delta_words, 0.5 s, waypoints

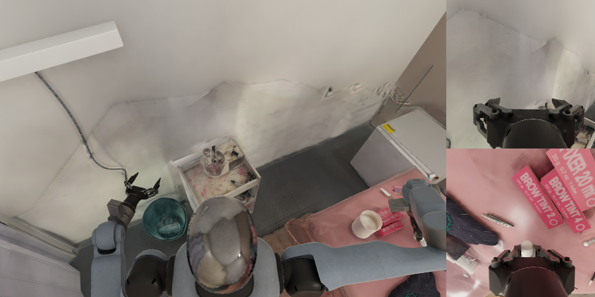R 787 1111 283, 40 87 -31, 25 22 94, 23. L -336 971 513, 26 27 93, 96 -3 -26, 103. Camera 1398, -2 83 55, 100 2 0

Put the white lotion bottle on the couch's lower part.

R right 2 down 17 away 1 tipaway 1 close 23
